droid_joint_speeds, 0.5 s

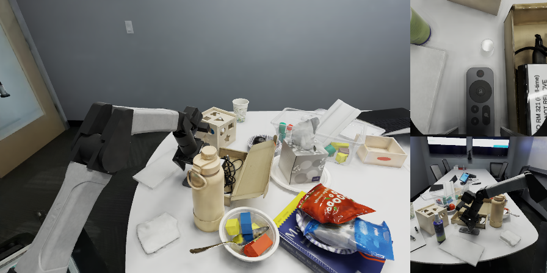R joints 17 140 116 -42 -2 -5, 507 154 46, 38 15 -91, 37 -93 0, 59. Camera 123 -333 569, 59 62 -52, 70 -71 -4

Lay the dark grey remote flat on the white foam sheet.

[0.00, 0.09, 0.06, 0.01, 0.01, 0.00, 0.18]
